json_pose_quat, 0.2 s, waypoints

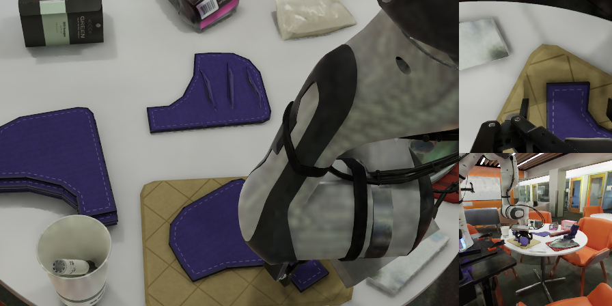R 445 -3 25, -1 1 -100, -54 84 2, 86. Camera -14 191 871, 60 -9 -79, -5 -100 8
{"arm": {"position": [0.445, -0.003, 0.025], "rotation": [0.003, 0.279, -0.960, -0.007], "gripper": 0.086}}

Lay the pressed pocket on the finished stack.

{"arm": {"position": [0.438, -0.004, 0.021], "rotation": [0.002, 0.291, -0.957, 0.002]}}
